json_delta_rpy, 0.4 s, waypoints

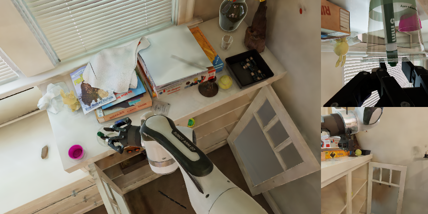R 717 390 122, 43 83 -35, -89 45 0, 32. Camera 353 269 979, 44 -11 -89, -25 -97 -1

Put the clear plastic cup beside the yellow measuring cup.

{"arm": {"position": {"x": -4.7, "y": -5.4, "z": 16.4}, "rotation": {"roll": -1.7, "pitch": 0.0, "yaw": -0.3}}}
